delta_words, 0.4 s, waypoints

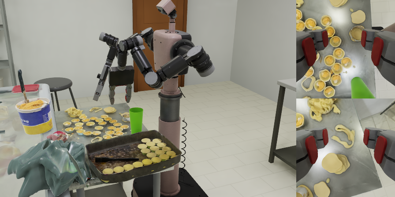R -365 746 2075, -36 93 -3, 2 4 100, 88. L -179 685 1830, -11 91 40, 97 1 26, 83. Base. Camera 845, 0 34 94, 100 0 0

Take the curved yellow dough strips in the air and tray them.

R left 1 down 4 tipnear 1 ccw 7 tipleft 4 close 1 L left 4 down 3 away 17 tipaway 0 open 3 B500500500
